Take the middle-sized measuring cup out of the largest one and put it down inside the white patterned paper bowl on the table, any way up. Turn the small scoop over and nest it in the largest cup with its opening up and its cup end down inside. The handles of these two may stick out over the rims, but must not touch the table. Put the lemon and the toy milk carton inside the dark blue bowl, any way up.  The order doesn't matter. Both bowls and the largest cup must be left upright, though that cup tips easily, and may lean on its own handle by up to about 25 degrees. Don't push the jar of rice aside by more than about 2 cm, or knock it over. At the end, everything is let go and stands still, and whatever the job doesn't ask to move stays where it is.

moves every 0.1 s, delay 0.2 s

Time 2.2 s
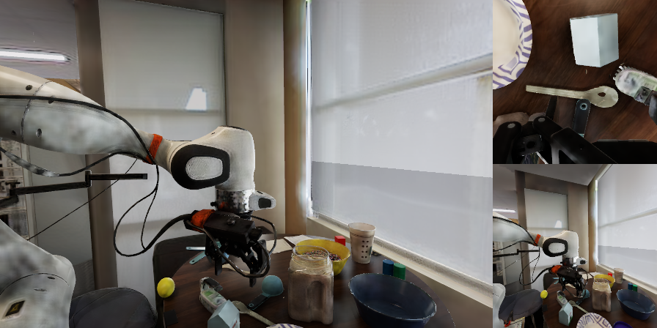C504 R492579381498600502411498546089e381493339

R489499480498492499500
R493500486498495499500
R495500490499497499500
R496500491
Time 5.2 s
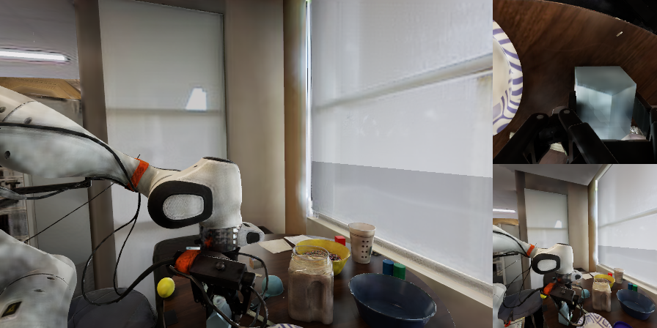C504 R486595371499600501407499537054e376495336

R502502501499501500460
R502502501499500500460
R502502501
R502502501
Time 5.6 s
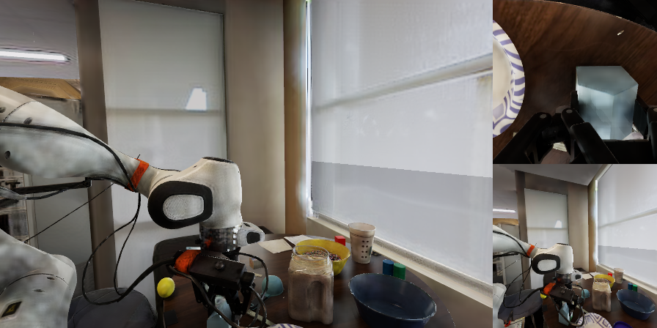C504 R487595371500600500408500538052e376495336

R502502501
R502502501
R502502501
R501502501
R501502501
R501502501
R501502501
R501502501
R501502501
R501502501
R501492501
R501482501
R506461499
R510442498
R525436492
R538439489
R556455482
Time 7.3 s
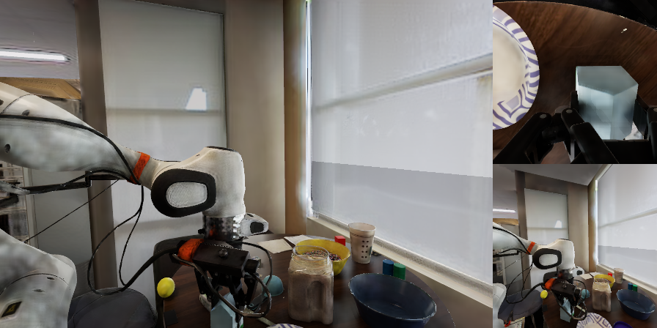C504 R490587370501600500408501539052e377495337

R572470476500498504490
R583481474500498505490
R590486477500497505490
R593489489501497505490
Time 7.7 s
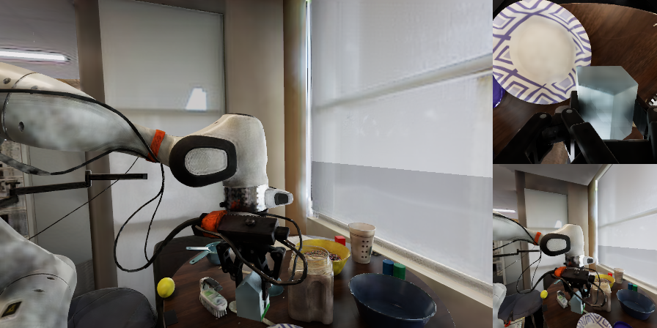C504 R505574363504600500409504541052e386492340

R594489499501497504490
R593490510501496504490
R592491518502496504490
R589493528502496504490
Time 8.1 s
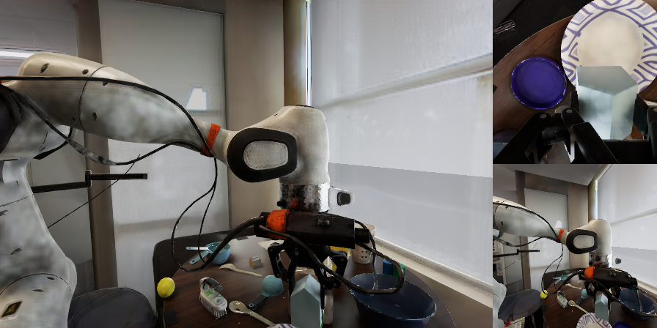C504 R527573356503600499409503542052e406489348

R588494535502496503490
R585497543502496503490
R583498549502496503490
R573499549502495503490
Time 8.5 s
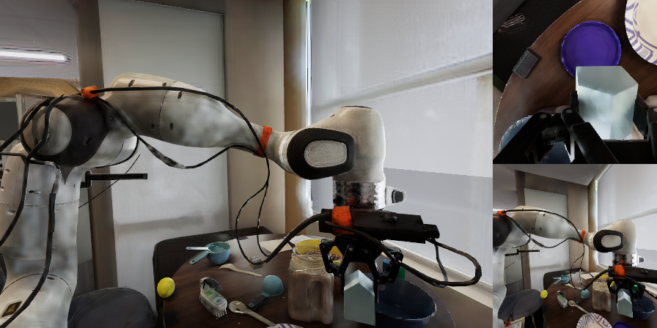C504 R556573360502600498409503542052e434496361

R564500549502495502490
R547498541503495502490
R534495534503496502490
R519491526504497502490
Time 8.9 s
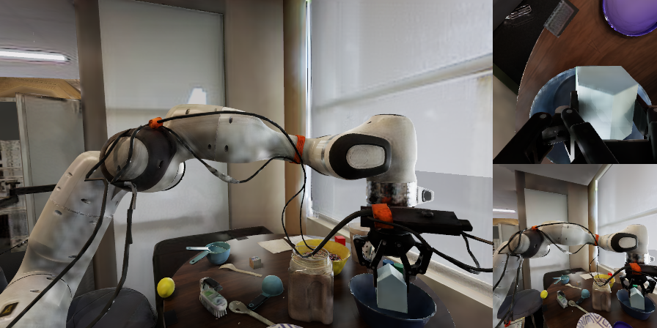C504 R576576371501600497409502541052e454509369

R509488520504498501490
R502487518505498501490
R498487518505498501490
R496488519505498502490
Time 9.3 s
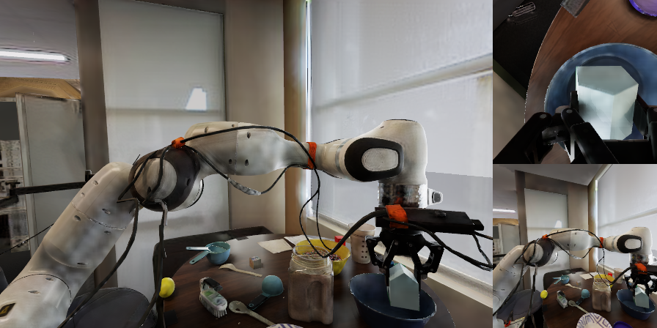C504 R583577374501600495408503540052e463518371

R496489519505498502490
R497492516504499501490
R499496509503499501490
R499499504
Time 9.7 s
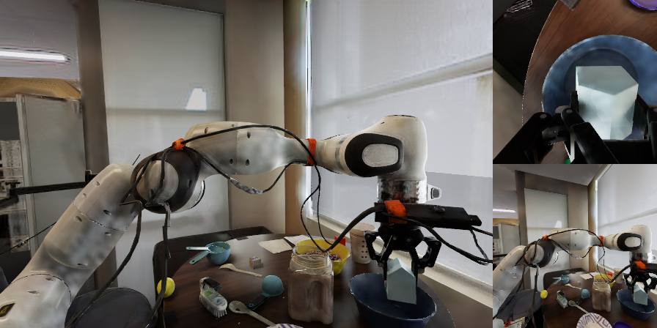C504 R583575377500600498408501539052e464519371

hold
hold
hold
hold
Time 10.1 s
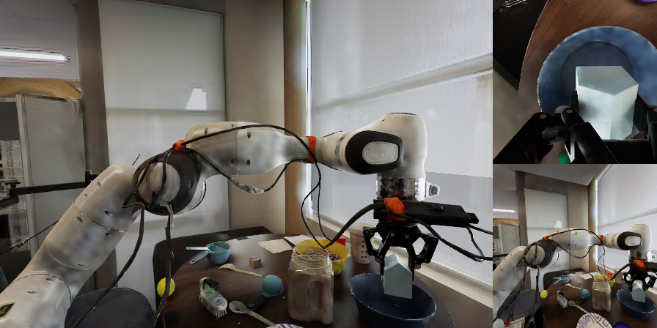C504 R583574378499600500408500539052e464519370

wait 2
R498505500
R498511500
R496525500
R495538501
R493543501
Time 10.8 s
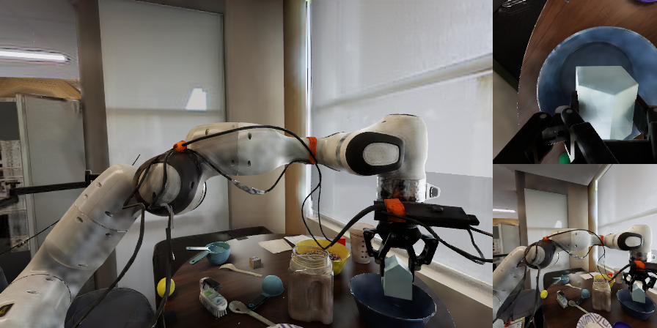C504 R583575378499600500408499539052e465520371

R490543501
R489535501
R488527501
R488516501
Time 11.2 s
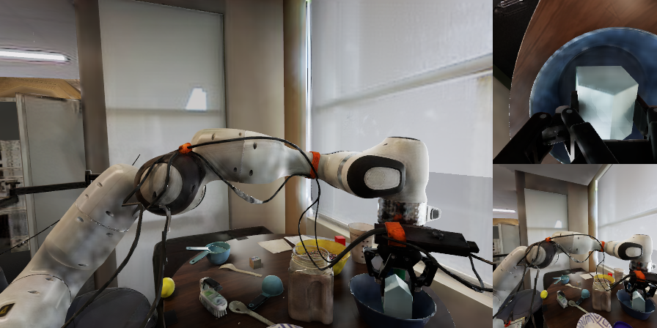C504 R583588379498600500408498539052e464520371

R488509500
R489502500
R490500500
R491499500500498498518
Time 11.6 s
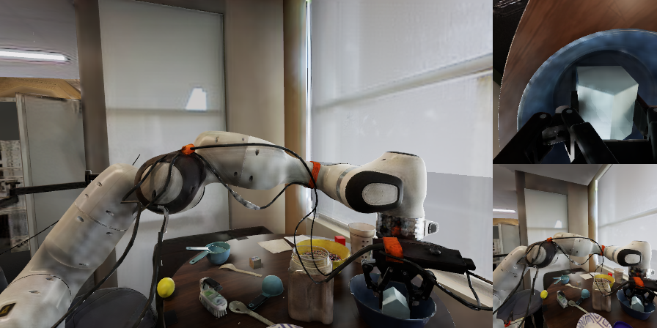C504 R582594379498600500408498540052e464519372

R492499499499498498518
R492499499499498498518
R492499499499498499512
R490501498
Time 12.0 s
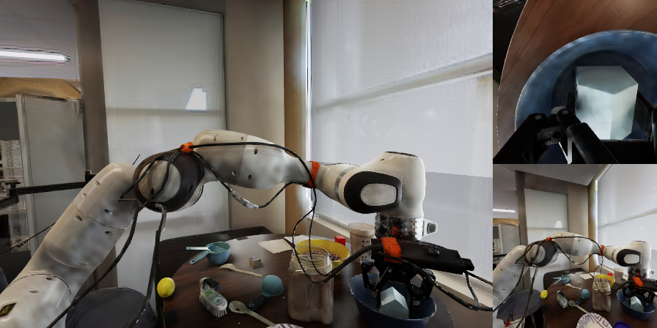C504 R582594379499600501408499540063e463518372

R490505496
R492508494
R495509494
R499507496
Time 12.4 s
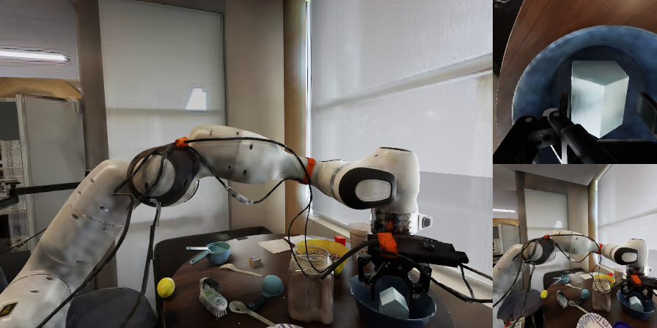C504 R581592380500600501408500538070e461516372

R501503498
R502500499
R503499499
R503499500
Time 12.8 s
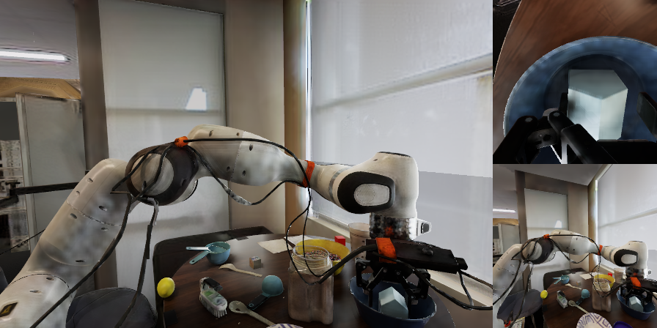C504 R579594379499600500408499538070e460515372

R503499500
R503499500
R503499500
R502500500
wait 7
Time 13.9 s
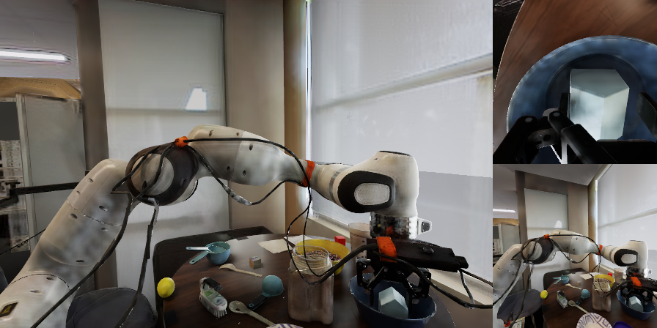C504 R580594379500600500408500538070e460515372

hold
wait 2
R499489500
R499480500
R500457500
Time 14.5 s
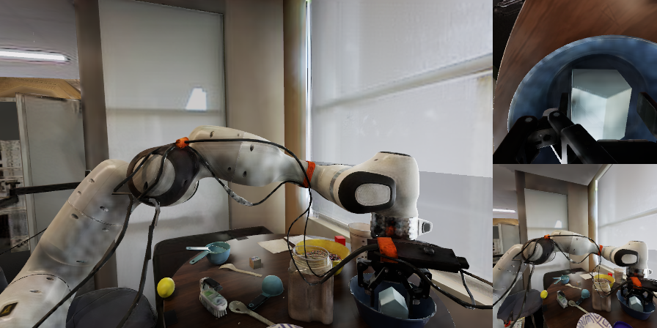C504 R580594379500600499408500538070e461516372

R500439500
R494429501
R488427502501500499500
R471436505501499499500
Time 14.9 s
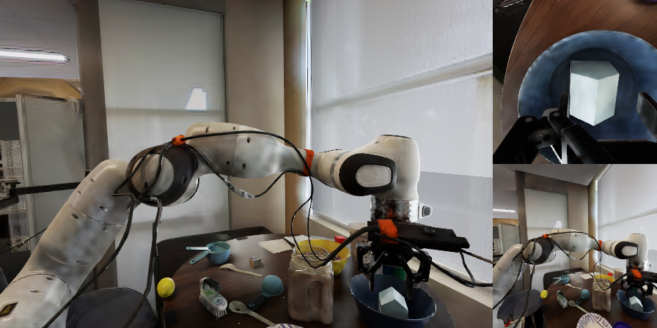C504 R580582379499600499407499537070e460515372

R456445508501498500500
R435457514501496500500
R417468520501494501500
R403479523502493501505
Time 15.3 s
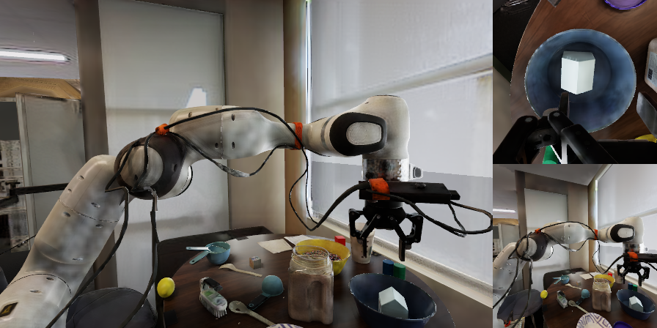C504 R574563380501600499406501535070e455510370

R396487525502492501505
R394496524503491500506
R394503524503491499500
R396511523503491498500
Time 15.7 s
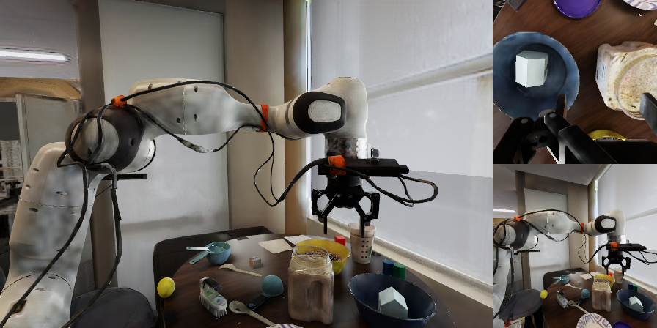C504 R552553386498600497404499528075e436497367

R397516522503491497500
R398523522503491497500
R399527521502492496500
R401533520502492496505
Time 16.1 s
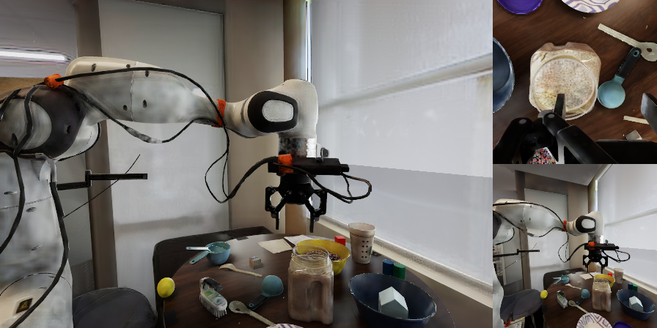C504 R525553392496600498402497519077e414490356

R403537519502492495505
R404539518502492495506
R406540516502492494500
R407540516502492494500
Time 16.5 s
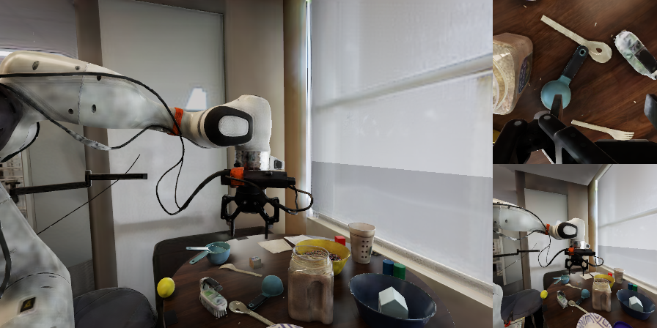C504 R498561399495600499401495509082e395490345

R408540516502492494500
R410539517503493495500
R411538518504494496500
R423534516504495496505
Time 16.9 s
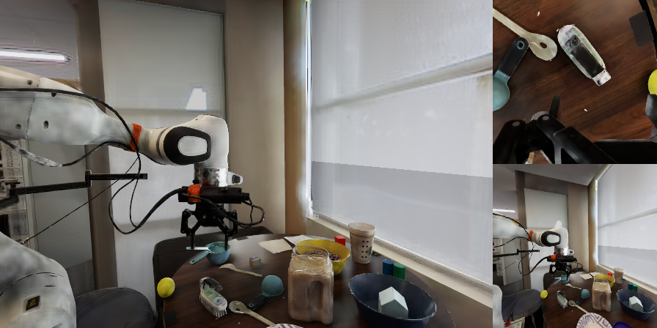C504 R472571405496600496400496499084e380495333

R434530513505496496505
R453523509505498496500
R467518507505500497500
R481513505504501497500
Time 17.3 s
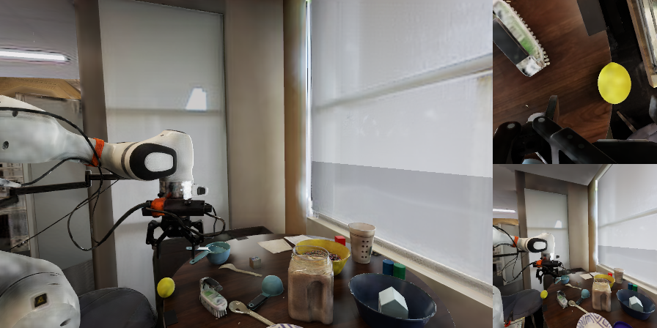C504 R450579409497600496400497491089e372502323

R490509504504502498500
R494507504503502498500
R496507504503502498500
R496506504503502498500
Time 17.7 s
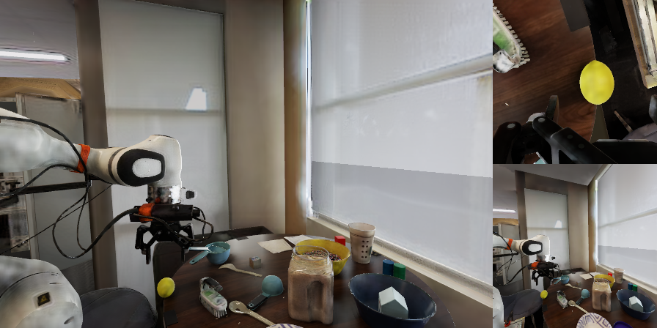C504 R444582410498600497401498489089e369505319

R496506504503502498500
R496505503503502498500
R497503501
hold
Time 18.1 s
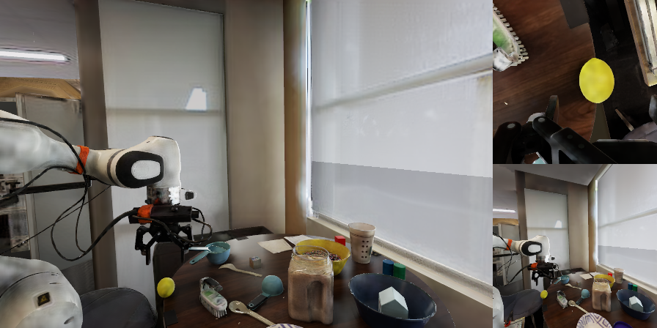C504 R444583411499600498400499490089e368506319

hold
hold
hold
hold
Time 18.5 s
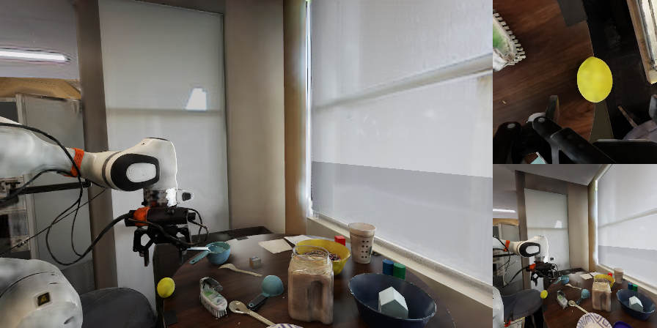C504 R443583411501600500400501491089e367508317

hold
hold
hold
hold
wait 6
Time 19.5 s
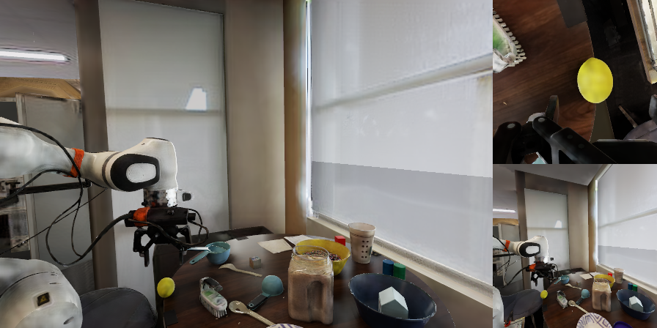C504 R443583411500600500400500492089e367508318

hold
hold
hold
hold
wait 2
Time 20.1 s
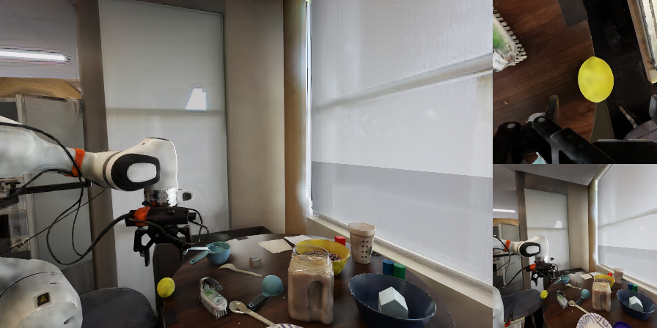C504 R443583411501600500400501492089e367507318

hold
R501513501499492501490
R502525502499485501490
R502535502500486500488
R500541500500490500500
R499538499500494500494
R498533499500496500500
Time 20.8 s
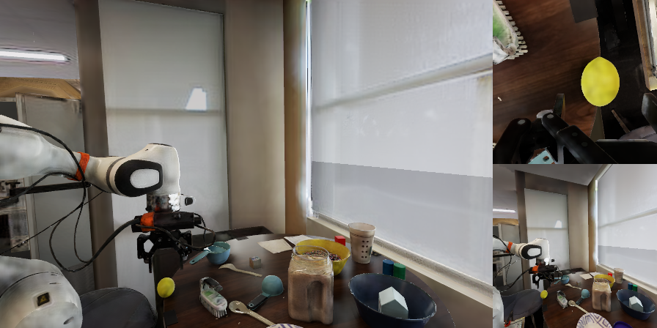C504 R444588412500600500402500482076e368506320

R497524499501497500500
R497517500
R497511500
R497507500
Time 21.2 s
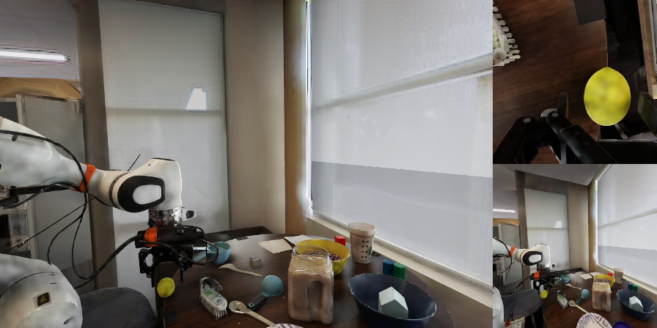C504 R444597411499600499402499479072e370504322

R497505500501498499460
R497505500501498499460
R497504500501498499460
R497504500501498500460
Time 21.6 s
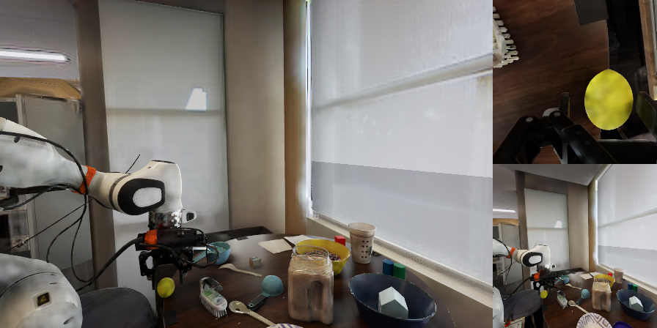C504 R444598411499600499402499479069e370503322

R499502499501499499460
R500502498500500499460
R500502497500500499460
R500502497500500499460
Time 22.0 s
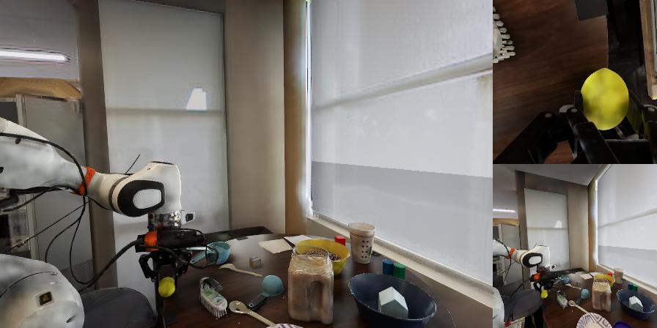C504 R444599412499600500403499477045e372504320

R500502497
R500502497
R500502497
R500502497
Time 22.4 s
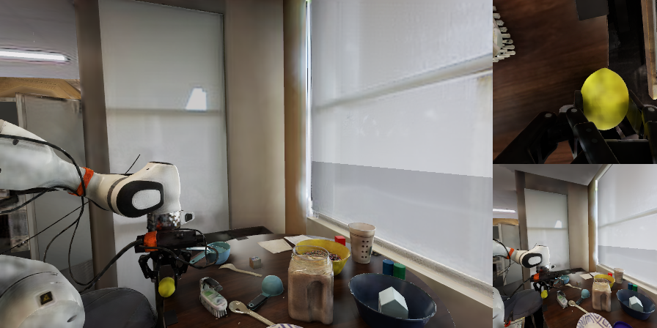C504 R444599412500600501403500477045e372504319

R500502498
R500502498
R500502498
R500502498
R500502498
R500501498
R500502498
R500502498
R500491498
R501480498
R511462502499502500490
R522444507499503500490
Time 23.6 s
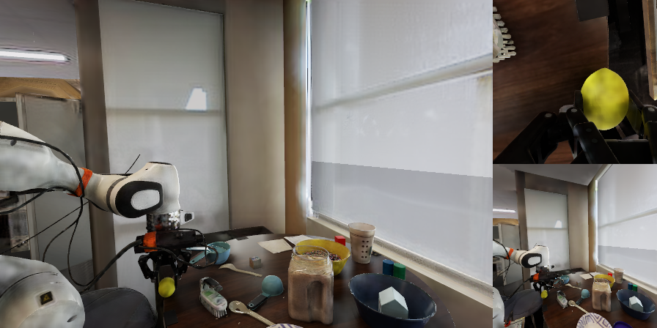C504 R444599412500600501403501477045e371504319

R545440516499505501490
R563444522499507501490
R579455527498509503490
R589464531496509504490
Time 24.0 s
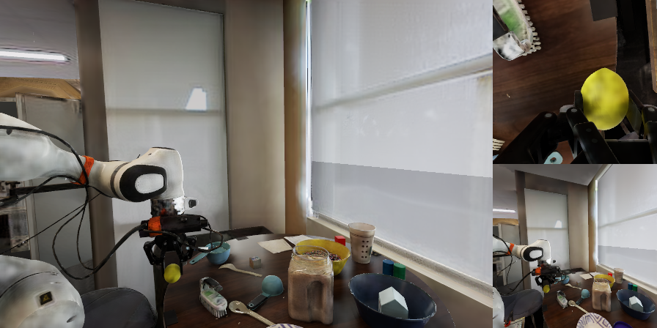C504 R450587413503600503402503479045e373503321

R594469535496508504490
R597470538496507504490
R598470540497507504490
R599470540497507503490
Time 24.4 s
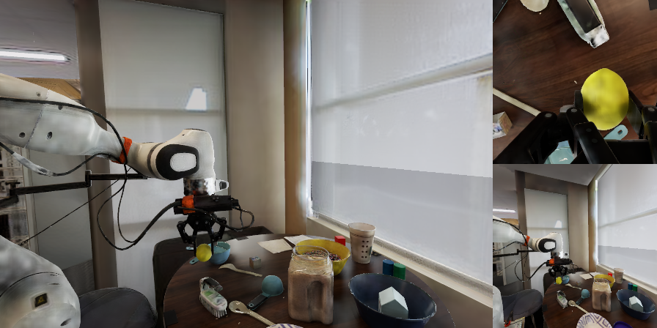C504 R469577418503600503401503488045e382495332

R597470536497506503490
R595471534497506504490
R592475527498506504490
R590479522499506504490
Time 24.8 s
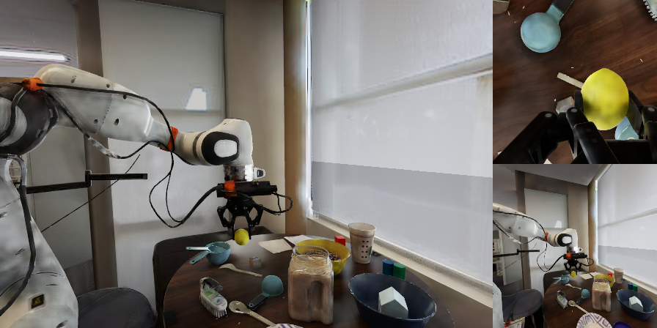C504 R500569428503600501400503499045e403489353

R586485514500505504490
R583489508501505505490
R579495498502505505490
R578500491502505505490
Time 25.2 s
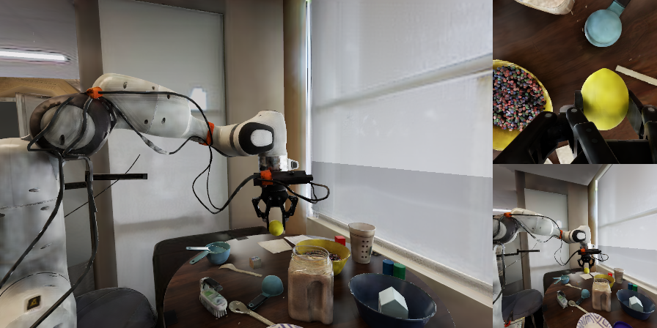C504 R525564429504600498400504508045e421492367

R575506481502505504490
R573511474503505504490
R571515467503505504490
R569518461504505504490
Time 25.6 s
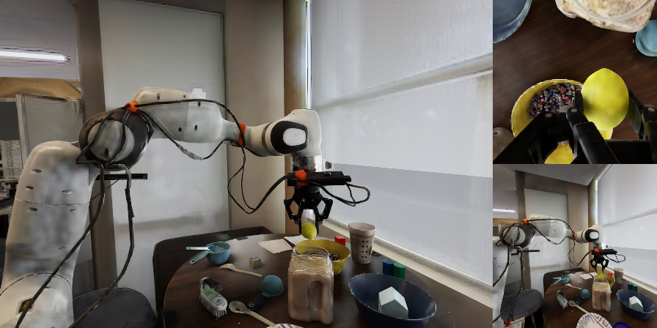C504 R548565420503600497401504516045e436498374

R568520459504505503490
R566521459504504503490
R559519467504503503490
R552517475504502503490
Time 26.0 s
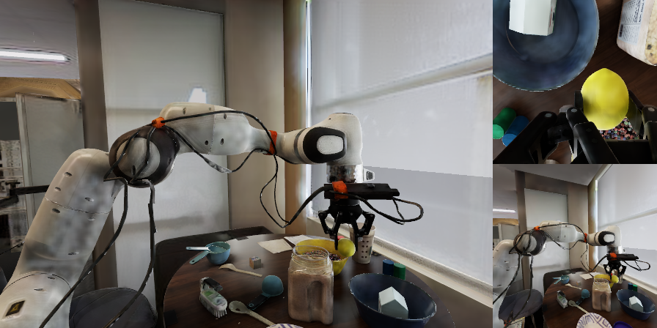C504 R568570403502600496403503526045e450507375

R539513488505500502490
R529509498505498502490
R517505508505497502490
R510501514505497502490
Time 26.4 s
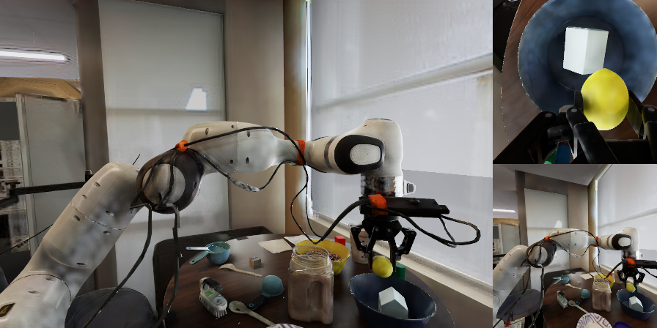C504 R582576389501600496405502532045e463519373

R505500516505496501490
R502499516505496502490
R500500514505497502490
R499501514505497502490
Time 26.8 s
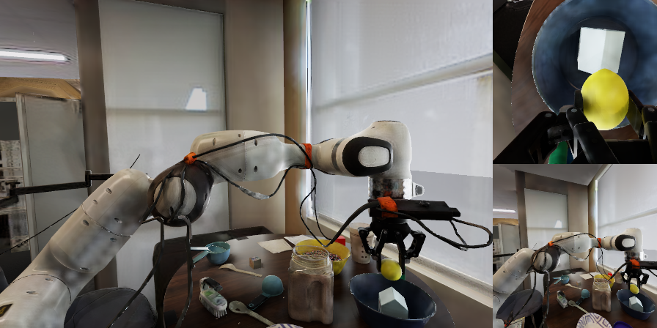C504 R585576388501600495405503532045e468525373

R501501511505497501490
R502499507504498500490
R501497504
R500496502
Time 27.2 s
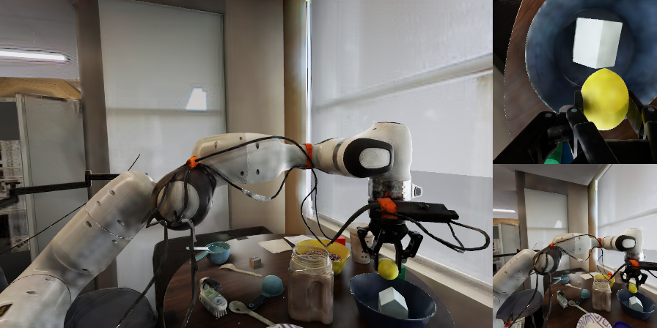C504 R585577391500600498405500530045e469526373

R499497501
R499498501
hold
hold
